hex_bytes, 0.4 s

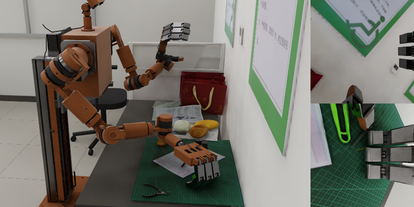R 222 863 1376, 7 99 13, 33 -14 93, 12, tips -135 -60 124, -116 -78 114, -89 -100 110, -68 -126 103. L 168 457 2171, 92 38 -8, 37 -92 -6, 121, tips -131 38 143, -217 178 106, -191 209 105, -162 233 93. Camera 866, 0 34 94, 100 0 0

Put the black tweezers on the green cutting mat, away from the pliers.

8157EC79A80C808810E647F47FC7F78008008008017FE80C800800800800800800800800800000800800800800800800800800800800800800
